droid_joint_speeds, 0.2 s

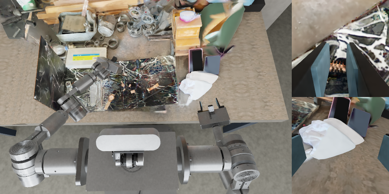R joints 59 -85 72 118 -46 -25 -153, 312 -409 137, 93 1 -37, 13 -95 29, 82. L joints -134 -101 144 -36 -21 42 -15, 633 150 19, 48 -27 -84, -50 -87 -1, 17. Camera -8 -44 1207, 32 0 -95, -2 -100 0

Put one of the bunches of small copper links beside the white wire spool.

[0.00, 0.00, 0.00, 0.00, 0.00, 0.00, 0.00, 0.00, -0.02, -0.03, 0.00, 0.09, -0.01, -0.08, 0.03, 0.95]
